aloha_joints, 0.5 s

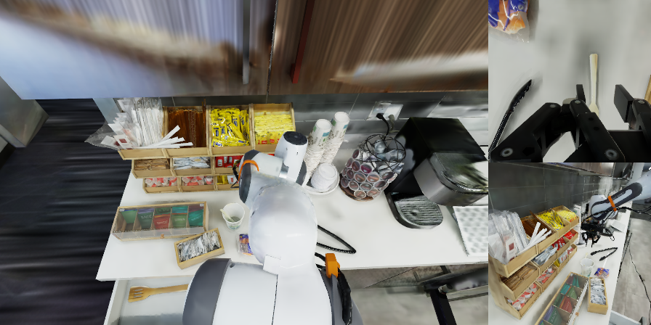R joints -9 19 -3 -110 6 129 62, 605 -122 143, -1 7 -100, 98 18 1, 36. Camera 160 -2 943, 61 0 -79, 1 -100 1
[-0.165, 0.332, -0.060, -1.915, 0.111, 2.249, 1.086, 0.41]

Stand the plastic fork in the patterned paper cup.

[-0.141, 0.509, -0.080, -1.871, 0.054, 2.396, 1.083, 0.40]
